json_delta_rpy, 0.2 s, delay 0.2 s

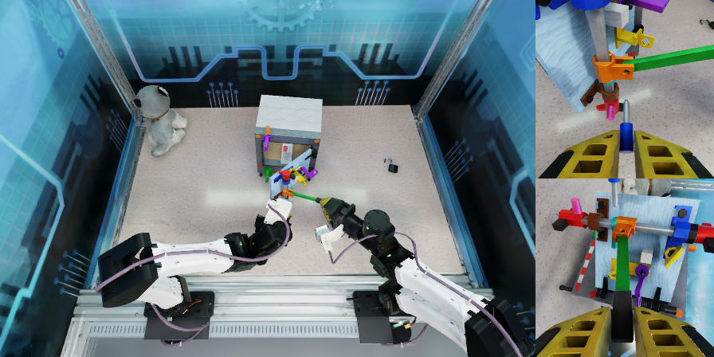R 250 -121 164, 74 64 -22, 10 22 97, 14. L 229 2 139, 80 -36 -48, -41 -91 0, 9. Camera -151 34 984, 51 1 -86, 0 -100 -1

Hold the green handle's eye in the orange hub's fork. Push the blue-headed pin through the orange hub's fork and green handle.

{"right": {"grip": 0.00}, "left": {"position": {"x": 3.6, "y": -1.7, "z": 0.1}, "rotation": {"roll": 0.0, "pitch": -0.1, "yaw": -0.2}, "grip": 0.00}}
